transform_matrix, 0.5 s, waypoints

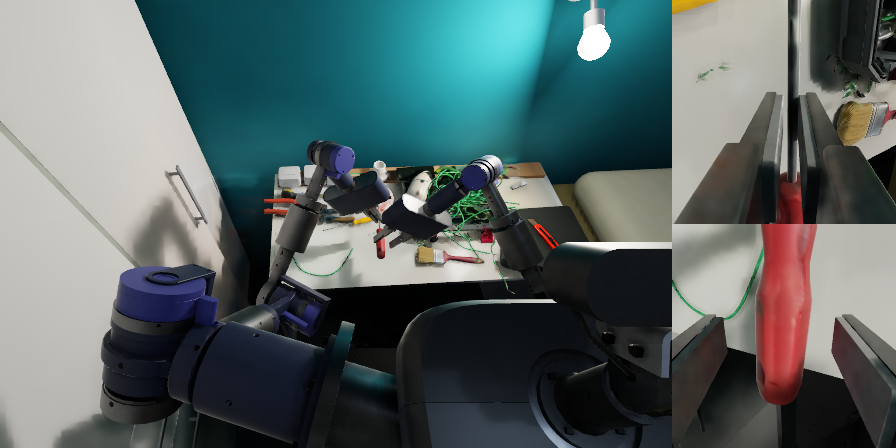R 413 78 110, 0 53 -85, 1 -85 -53, 48. L 501 92 95, 0 -52 -85, 0 -85 52, 7. Camera -99 214 943, 56 0 -83, 0 -100 0
right matrix: 1.000 0.006 -0.001 0.413 0.006 -0.849 0.528 0.078 0.003 -0.528 -0.849 0.110; gripper: 0.048
left matrix: 1.000 -0.003 0.004 0.501 -0.001 -0.852 -0.524 0.092 0.005 0.524 -0.852 0.095; gripper: 0.007

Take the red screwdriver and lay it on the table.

right matrix: 1.000 0.008 0.002 0.416 0.005 -0.850 0.526 0.084 0.006 -0.526 -0.850 0.095; gripper: 0.000
left matrix: 1.000 -0.008 0.002 0.501 -0.006 -0.848 -0.530 0.092 0.006 0.530 -0.848 0.095; gripper: 0.000
